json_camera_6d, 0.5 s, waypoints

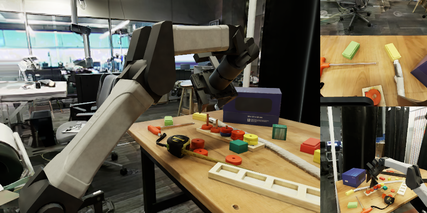R 165 5 684, -23 44 87, 92 -20 34, 74. Camera 234, -2 -98 -20
{"arm": {"position": [0.165, 0.005, 0.684], "rotation": [-0.328, -0.877, 0.352, 0.916, -0.204, 0.345], "gripper": 0.074}}

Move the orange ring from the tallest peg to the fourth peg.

{"arm": {"position": [0.161, 0.031, 0.697], "rotation": [-0.284, -0.879, 0.382, 0.923, -0.144, 0.357], "gripper": 0.047}}
